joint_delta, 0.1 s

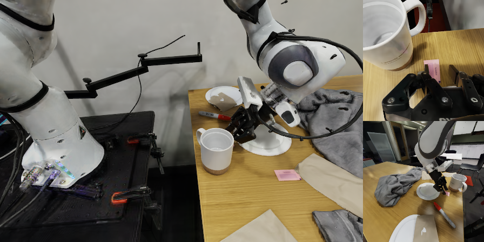R joints -1 44 6 -101 4 107 9, 467 64 30, -63 9 -77, 14 99 0, 46. Camera 327 -358 459, -2 78 -63, 99 -5 -9

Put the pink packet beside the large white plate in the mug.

R503506496499482518486499
